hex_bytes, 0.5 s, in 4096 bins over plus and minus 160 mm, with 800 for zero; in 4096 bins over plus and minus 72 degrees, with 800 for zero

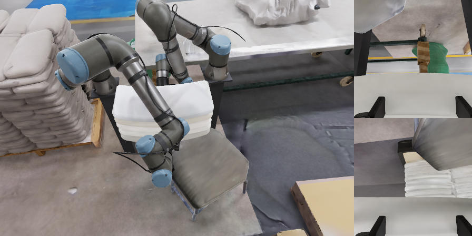R -101 868 781, 5 53 -85, 100 -1 6, 88. L -89 865 567, -5 49 87, -100 0 -6, 88. Camera 843, -2 78 63, 100 3 0

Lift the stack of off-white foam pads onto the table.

7E27E53B179F7FE7BF000437763A087917F57BF006
